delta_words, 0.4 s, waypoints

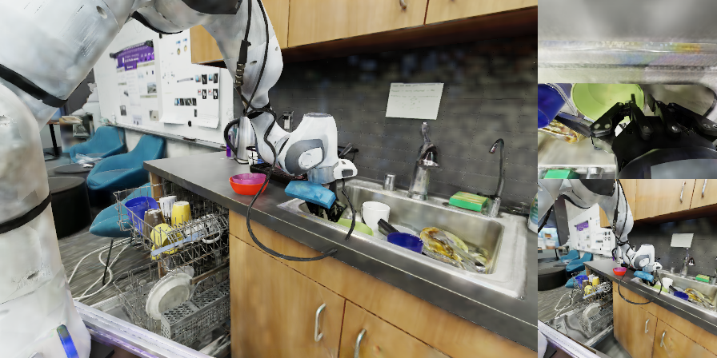R 187 346 730, 19 96 19, -72 0 69, 32. Camera 296, 1 27 96, 100 -3 0

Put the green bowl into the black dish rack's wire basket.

R right 2 down 5 away 3 tipaway 0 close 1
